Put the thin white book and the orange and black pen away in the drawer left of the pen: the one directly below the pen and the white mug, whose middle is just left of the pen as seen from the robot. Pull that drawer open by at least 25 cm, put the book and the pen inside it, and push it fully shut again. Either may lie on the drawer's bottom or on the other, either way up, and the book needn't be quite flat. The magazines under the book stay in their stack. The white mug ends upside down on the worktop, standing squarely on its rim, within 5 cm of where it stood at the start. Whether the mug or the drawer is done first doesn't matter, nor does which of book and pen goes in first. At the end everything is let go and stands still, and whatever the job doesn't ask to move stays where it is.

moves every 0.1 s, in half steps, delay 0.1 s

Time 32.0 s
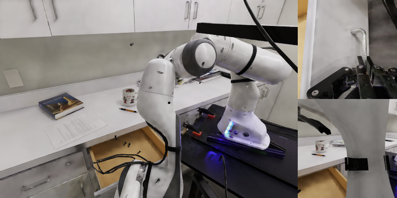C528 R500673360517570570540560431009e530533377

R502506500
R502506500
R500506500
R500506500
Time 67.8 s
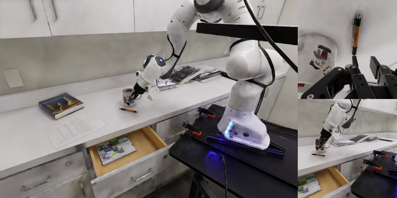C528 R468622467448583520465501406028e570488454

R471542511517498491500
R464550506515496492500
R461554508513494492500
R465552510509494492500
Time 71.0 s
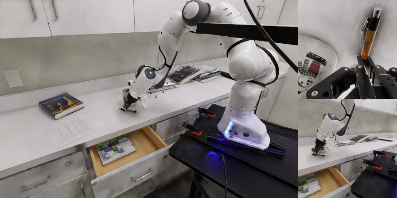C528 R458637472451582529468514406011e559500456

R502500502500500500489
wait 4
R517476491
R532450483
R541440455498506498490
R544430434497510496490
R533434440498512498490
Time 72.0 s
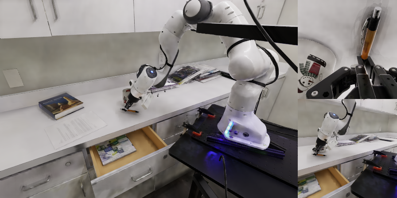C528 R462635468453584527467511406011e561497455

R525444431500514498490
R520458424499518496490
R519468414497522494490
R512472435499518496490
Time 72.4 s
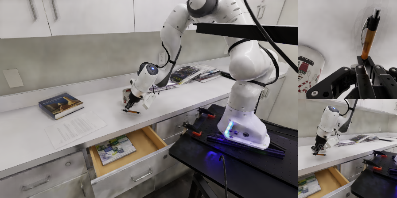C528 R465632456457587525462507408011e561491450

R512472435501518496490
R514472433501520496490
R516474421499522496490
R513474439502516498490
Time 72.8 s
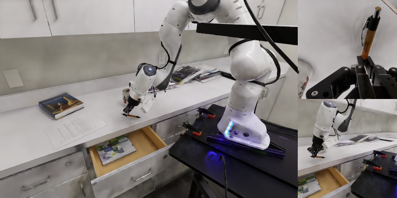C528 R466632444462589524455505411011e560489445

R512474437502518498490
R514472435499522496490
R514474421497524496490
R513472439500520498490
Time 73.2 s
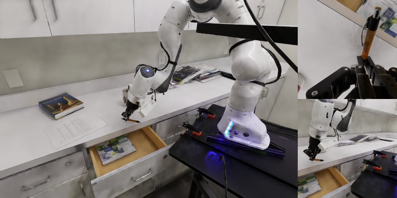C528 R467632433467591523449503414011e558487441

R512474437500520498490
R514474433499522496490
R516476421497524494490
R511476442502520498490
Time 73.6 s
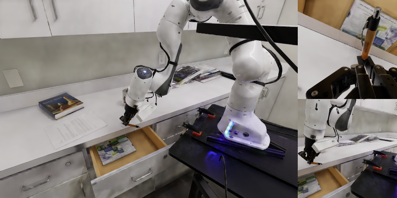C528 R468632421471593521443501418011e556487438

R512480437502520498490
R514486433500522498490
R513490431497522496490
R512504425497522496490
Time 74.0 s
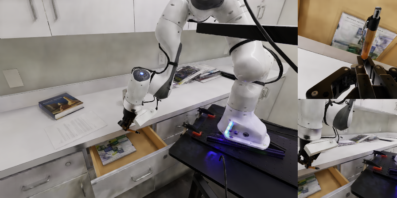C528 R470632411475595520437500422011e554487434

R512518421497522496490
R510522434497518496490
R506540438497516496490
R501554445498516498490
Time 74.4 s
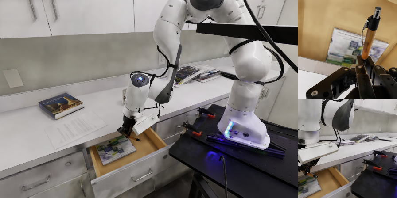C528 R473636400479596520432500426011e551489431

R495552456498514498490
R491566467500512500490
R488578476502510502490
R487584482503508504490
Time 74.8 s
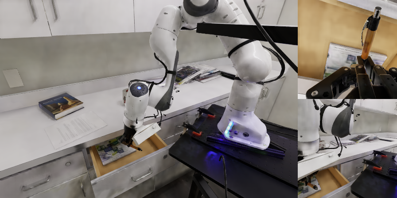C528 R475645395483597518429501429011e545495431

R487592482503506506490
R485594484503506506490
R483592484503506506490
R480568487503506506490
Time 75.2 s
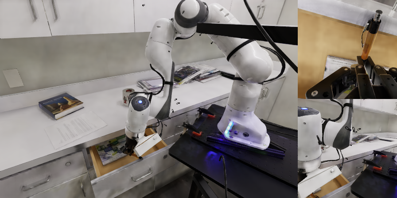C528 R476659393483597519429501430012e539505431

R482564489503504506490
R484560486503504506490
R486556486503504506490
R488550486501504504490
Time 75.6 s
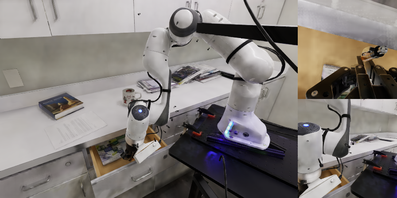C528 R476667393483597519429501430011e535512430

R488534486501506504490
R486528488501506506490
R488532488501506506490
R488538488501504504490
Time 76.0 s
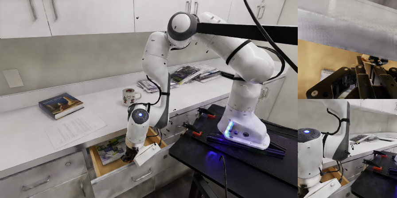C528 R476669393482597519429501430011e534514430

R490544487
R492550487
R492556487
R492556487
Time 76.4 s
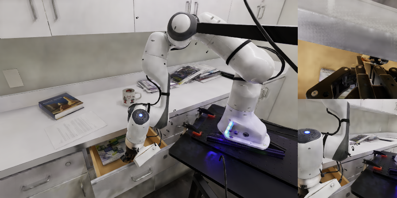C528 R475670393482596519429501430011e534514430

R496556486500506502490
R500500500500500500490
hold
R500490500
R500490500
R495484509500490500490
R489476518500482500490
R476476524500472500490
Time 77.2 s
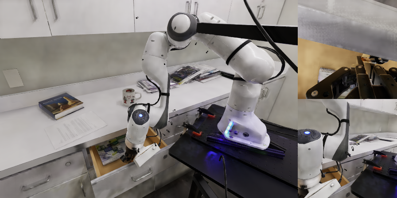C528 R475670393482596519432501427011e534515430

R466474528498464502490
R453476526499460504490
R445478523499456504490
R442482519501454504490
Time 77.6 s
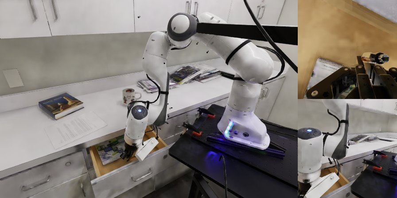C528 R472669397480597515444501417011e535515433

R439486514501452506490
R454494505499466504490
R469502499499480504490
R489510492496490501490
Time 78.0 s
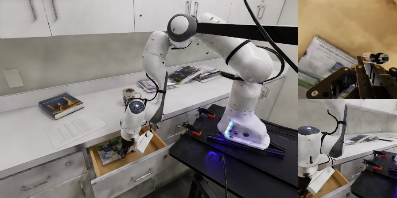C528 R465668400476597511462501407011e536516434

R500514486495494497490
R504516485495496495490
R504516487495498495490
R502512488495500495490
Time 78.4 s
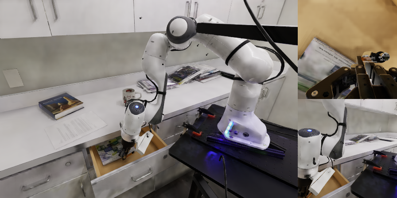C528 R467670399478597510465502406011e535517435

R506518487493500495490
R508524485493500493490
R510528484492500491490
R512534484492502491490
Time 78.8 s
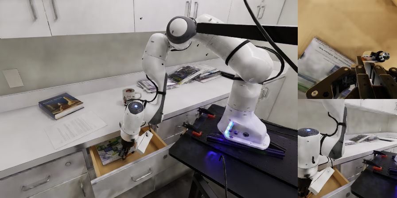C528 R467670399479597509465501406011e535517435

R514540484492502489490
R516544483492502489490
R516544483492502491490
R512540484495502493490
